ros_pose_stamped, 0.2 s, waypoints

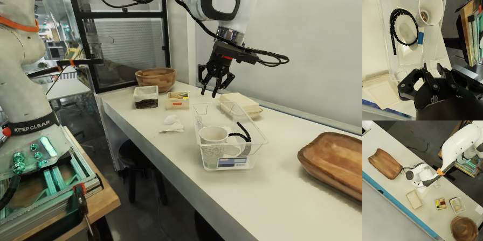R 515 -269 192, -24 22 -95, -76 56 32, 40. Camera 19 -696 406, 57 69 -45, 75 -66 -6
pose: {position: {x: 0.5147, y: -0.2692, z: 0.1916}, orientation: {x: 0.441, y: -0.882, z: -0.154, w: 0.057}}
gripper: {position: 0.0396}

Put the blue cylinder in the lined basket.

pose: {position: {x: 0.5116, y: -0.3175, z: 0.1870}, orientation: {x: 0.445, y: -0.879, z: -0.151, w: 0.075}}
gripper: {position: 0.0393}
